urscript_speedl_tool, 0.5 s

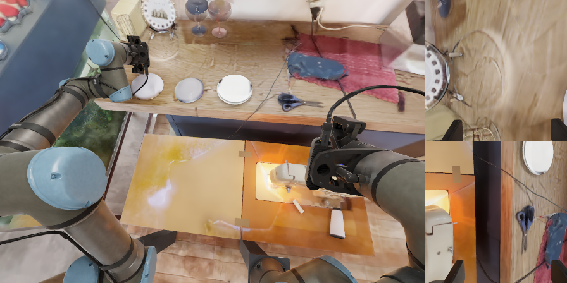R 245 409 147, 7 82 57, 9 -58 81, 87. L -351 589 671, 7 71 70, -7 71 -70, 88. Camera 843, -5 93 37, 100 5 0

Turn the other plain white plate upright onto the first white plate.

speedl(in_tool([0.000, 0.000, 0.000, 0.00, 0.00, 0.00]), a=5) # right
rq_move(0) # right
speedl(in_tool([0.003, 0.032, 0.068, 0.00, 0.00, 0.00]), a=5) # left
rq_move(0) # left
